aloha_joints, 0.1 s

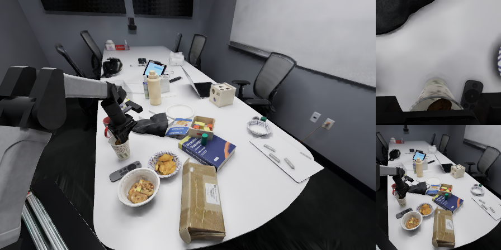R joints 31 141 115 -53 8 34, 407 250 106, 21 -3 -98, -6 -100 2, 38. Camera 163 -281 580, 67 45 -59, 58 -82 4
[0.548, 2.467, 2.000, -0.933, 0.138, 0.593, 0.51]

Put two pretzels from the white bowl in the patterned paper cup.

[0.548, 2.466, 1.994, -0.925, 0.138, 0.596, 0.48]
